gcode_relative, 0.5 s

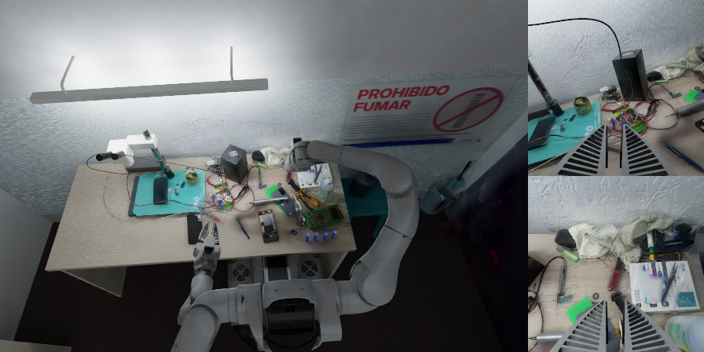R 616 -102 207, 42 1 -91, 0 -100 -1, 20. L 370 271 184, 93 -2 -37, -13 -95 -28, 18. Camera -146 49 1367, 53 -1 -85, -6 -100 -2

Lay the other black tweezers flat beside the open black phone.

T1 G91 G1 X8.5 Y-17.8 Z-14.1 A-0.2 B-0.3 C-3.3 S21.3
T2 G91 G1 X0.0 Y0.0 Z0.0 A0.0 B0.0 C0.0 S18.1
